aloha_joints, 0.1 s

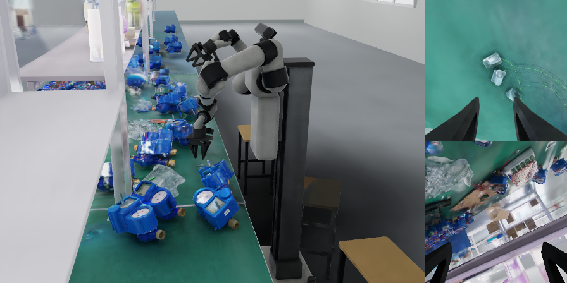R joints 47 67 127 -141 26 -39 -86, 278 -264 428, 78 0 -62, 34 84 43, 89. L joints -78 20 -104 -115 20 52 -33, 264 -7 63, 0 0 -100, -87 50 0, 35. Camera 403 1860 814, -10 -93 -34, -99 10 0
[-1.364, 0.355, -1.824, -2.014, 0.342, 0.902, -0.577, 0.38, 0.829, 1.175, 2.208, -2.467, 0.459, -0.687, -1.493, 0.99]

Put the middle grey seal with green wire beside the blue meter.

[-1.350, 0.346, -1.839, -1.996, 0.320, 0.885, -0.572, 0.39, 0.829, 1.175, 2.208, -2.467, 0.459, -0.687, -1.493, 0.99]
